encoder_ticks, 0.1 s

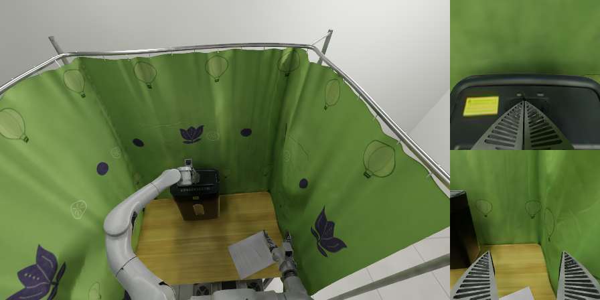R joints -144 5 8 -166 4 -25 6, 352 -269 341, 93 -3 -38, -3 -100 0, 119. L joints -36 48 106 -92 -143 34 55, 702 189 409, 57 0 -82, 1 -100 1, 0. Camera -51 27 1428, 69 -4 -72, -6 -100 -1
413,2108,2144,154,2098,1766,2117,119,1634,2591,3258,1001,416,2433,2668,0

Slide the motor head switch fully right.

413,2108,2144,154,2098,1766,2117,119,1607,2563,3286,998,399,2405,2665,0
